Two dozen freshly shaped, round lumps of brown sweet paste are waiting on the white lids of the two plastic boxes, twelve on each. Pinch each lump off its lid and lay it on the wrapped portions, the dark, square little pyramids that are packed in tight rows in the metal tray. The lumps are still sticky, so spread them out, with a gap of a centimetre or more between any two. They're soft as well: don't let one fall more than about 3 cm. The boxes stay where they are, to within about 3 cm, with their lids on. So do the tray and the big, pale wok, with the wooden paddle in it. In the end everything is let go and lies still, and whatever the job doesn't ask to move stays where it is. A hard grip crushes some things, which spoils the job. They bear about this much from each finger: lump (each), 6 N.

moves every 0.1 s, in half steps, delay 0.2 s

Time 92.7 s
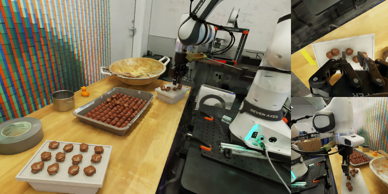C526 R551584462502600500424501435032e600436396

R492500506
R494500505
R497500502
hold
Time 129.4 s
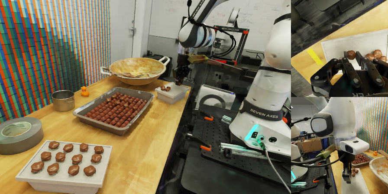C526 R554586469500600501423501436024e597438399

R368484384
R369486385
R372488388
R373494393496502495500
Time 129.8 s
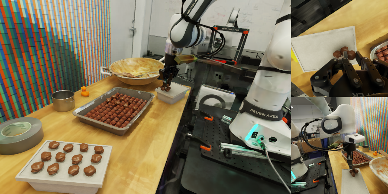C526 R533585453499600502423500436024e593438396

R376512398496502495500
R378528404495502494500
R399560425497502492500
R418584447497502492500
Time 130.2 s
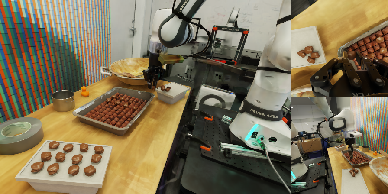C526 R513584436497600501423499436024e587439393

R449594475498502494500
R471594494
R491572504
R501550504
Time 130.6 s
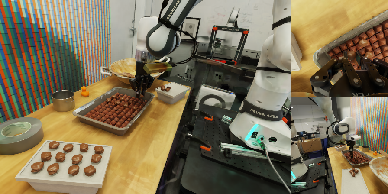C526 R501594426499600500423499436024e575444395

R502524503
R500506503
R500496503
R500494503
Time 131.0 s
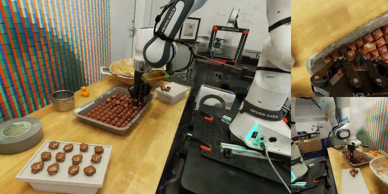C526 R501603426500600500423500436024e568449397

R501496502
R503496500
R503496500
R503496500
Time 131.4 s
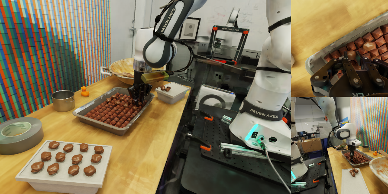C526 R500603427500600500423500436024e568449397

R503496500
R503496500
R502496499
R502496499
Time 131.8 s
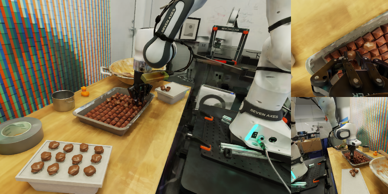C526 R500603427500600500423500436024e568449397

R502496499
R502496499
R502496499
R502498499
hold
R504500499
